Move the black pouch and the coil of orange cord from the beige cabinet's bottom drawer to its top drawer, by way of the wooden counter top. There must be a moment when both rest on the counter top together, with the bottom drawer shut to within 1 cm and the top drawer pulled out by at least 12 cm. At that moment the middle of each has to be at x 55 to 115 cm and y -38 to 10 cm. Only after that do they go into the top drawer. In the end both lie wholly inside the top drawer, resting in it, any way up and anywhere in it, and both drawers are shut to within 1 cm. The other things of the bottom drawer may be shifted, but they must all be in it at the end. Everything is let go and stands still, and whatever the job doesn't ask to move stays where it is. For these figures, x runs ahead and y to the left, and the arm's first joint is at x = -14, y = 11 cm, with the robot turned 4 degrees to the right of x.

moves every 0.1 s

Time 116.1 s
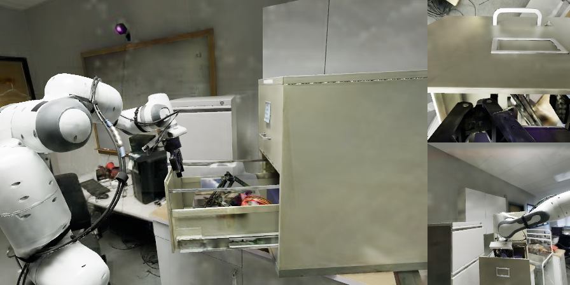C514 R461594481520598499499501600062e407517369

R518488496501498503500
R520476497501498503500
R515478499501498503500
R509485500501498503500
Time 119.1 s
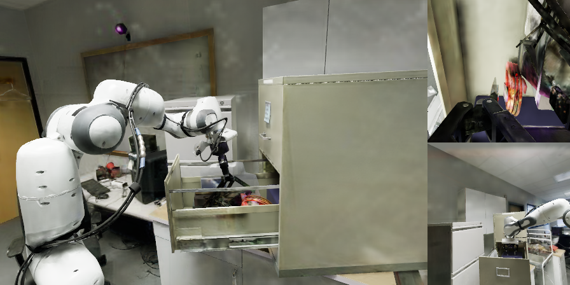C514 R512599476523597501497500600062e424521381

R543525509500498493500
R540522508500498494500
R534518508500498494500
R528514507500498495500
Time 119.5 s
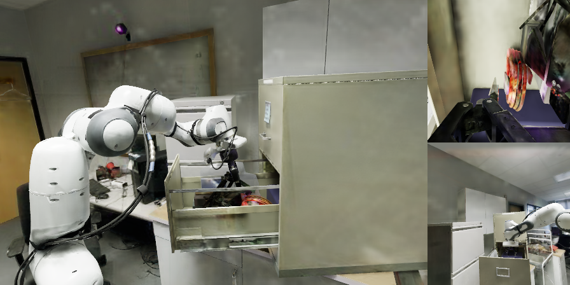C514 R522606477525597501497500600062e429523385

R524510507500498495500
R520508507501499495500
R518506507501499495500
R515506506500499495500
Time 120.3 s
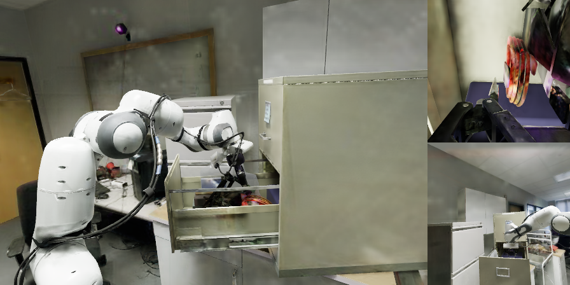C514 R529611477528596501496500600062e433526388

R510503505501499496500
R507501505501499496500
R506500505500499496500
R505500504500499496500
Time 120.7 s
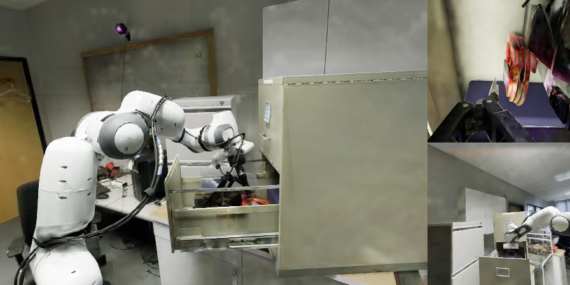C514 R530611478528596501496500600062e433526389

R505500504500499497500
R503501504
R501501503
R500500503
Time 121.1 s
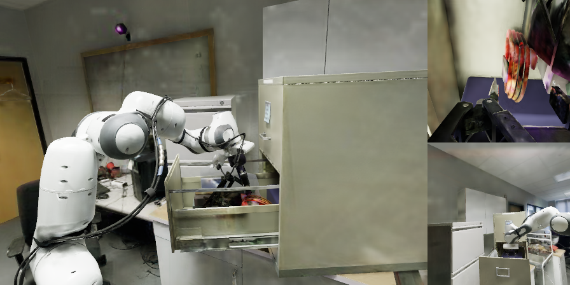C514 R531611478530595501495500600062e434526389

R499500502
hold
hold
hold
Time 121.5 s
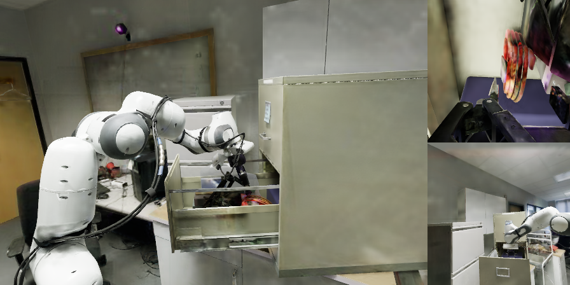C514 R531611479531595501495500600062e434526389

hold
hold
hold
R505513499500501500500
R510525498500503500500
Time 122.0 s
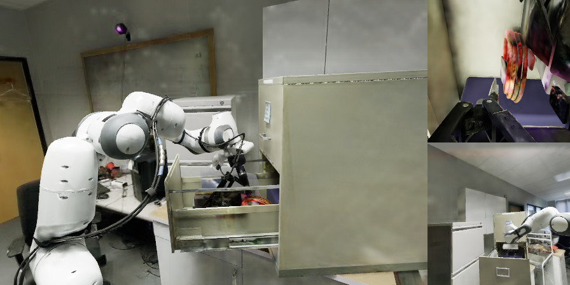C514 R531612479531595501496500600062e434527390

R514536498
R516543498
R514540498
R511534498
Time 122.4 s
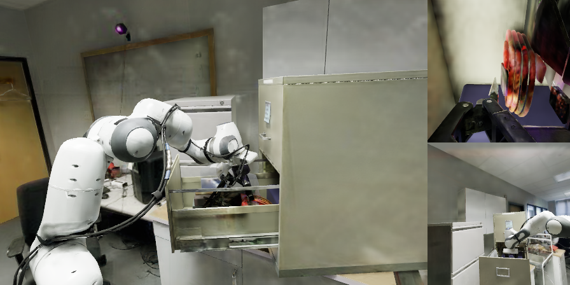C514 R536624479531595500498501600062e438530393

R508525497
R506519497
R504511496
R502505496
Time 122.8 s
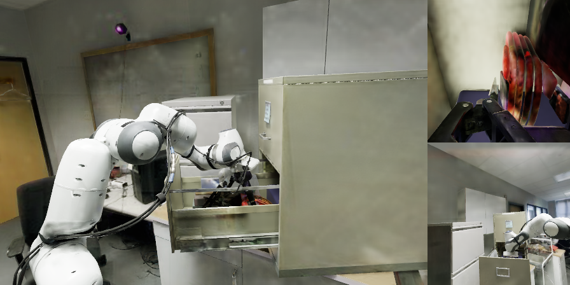C514 R537630480531595500498501600062e440532395

R501502496501501500460
R501500496501501500460
R501500496501501500460
R501500496500500500460
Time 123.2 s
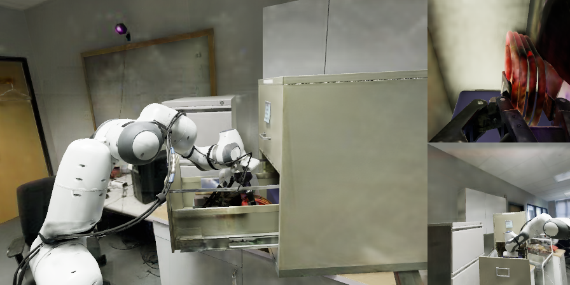C514 R538630479531595500499500600034e441532395

R500500496500500500461
R499500497500500500470
R498501498500500500474
R498501498500500500475
R498501498500500500475
R498501498
R498501498
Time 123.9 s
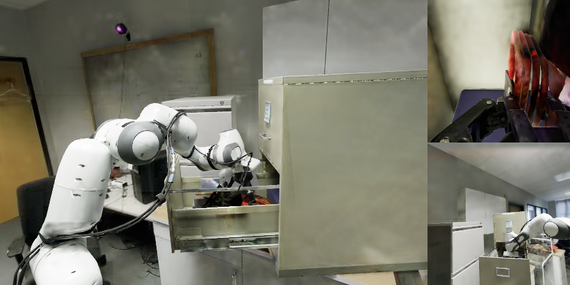C514 R538630479531595500499500600025e441532395

R498501498
R498501499
R496490499
R494479499
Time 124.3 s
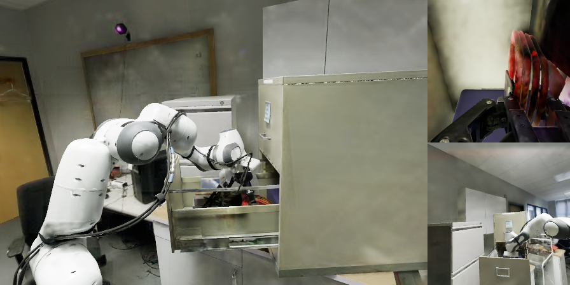C514 R538630479531595500499500600025e440532395

R490459499
R487439499
R478422498500500499490
R472414498
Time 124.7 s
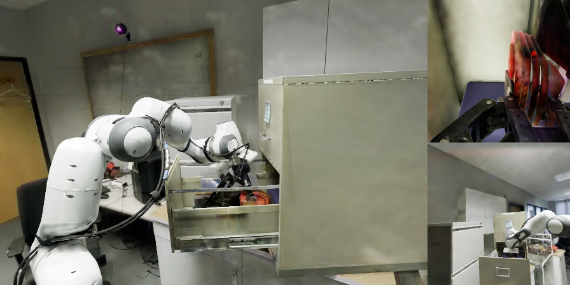C514 R535618478532595500499500600025e436528391

R476433499
R472436498500499499490
R469438497500500498490
R465433496500499497490
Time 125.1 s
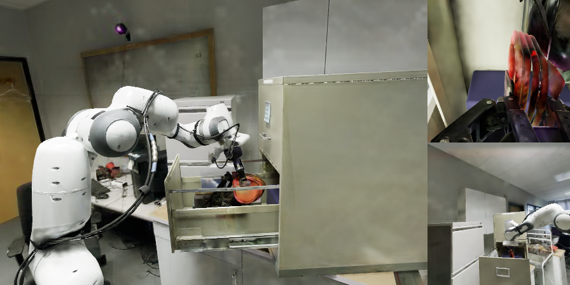C514 R527601477534594501498500600025e429523385

R462426495500498496490
R463420497500495495490
R466418499500492494490
R469418502500490493490
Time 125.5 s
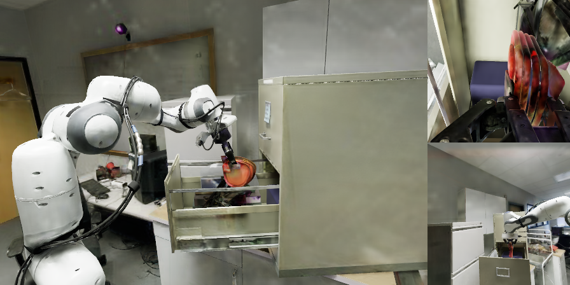C514 R517581477539592503494499600025e421520378

R472418504500488493490
R482438504499490495490
R491459502499493497490
R498477502498496499490
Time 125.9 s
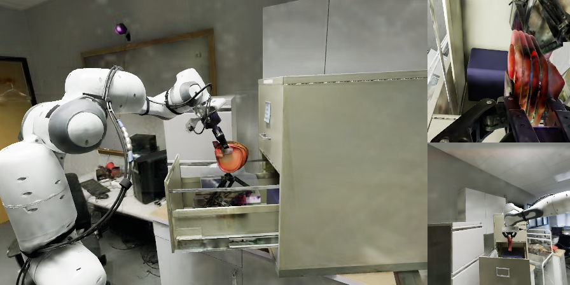C514 R511566478543590507487498599025e416518373

R502486502498497500490
R503487503498498500490
R503487503498497500490
R503487504
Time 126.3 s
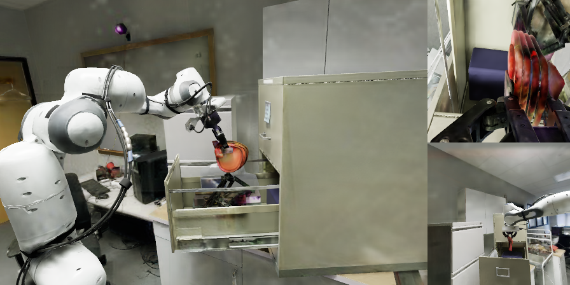C514 R511566477543590506485500599025e416518373

R503488505
R502492505
R501496504
R501499503
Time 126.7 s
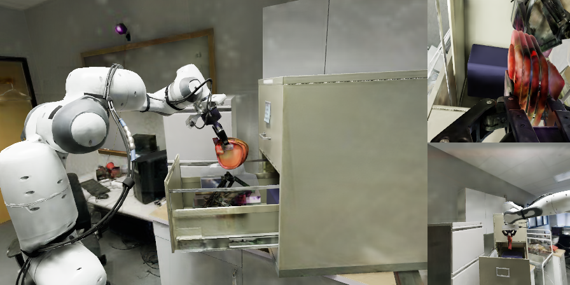C514 R511563478543590507484500599025e417518374

hold
hold
hold
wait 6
R485495501501497500490
